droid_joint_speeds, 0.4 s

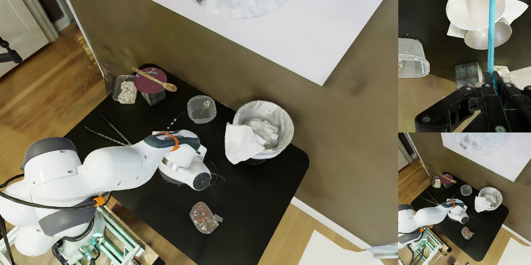R joints -68 16 41 -136 54 133 -129, 495 -91 221, 33 65 -68, -86 51 8, 7. Camera 164 -451 1291, 38 28 -88, 63 -78 2

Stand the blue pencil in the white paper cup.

[-0.04, -0.03, -0.01, -0.06, 0.01, -0.03, -0.07, 1.00]
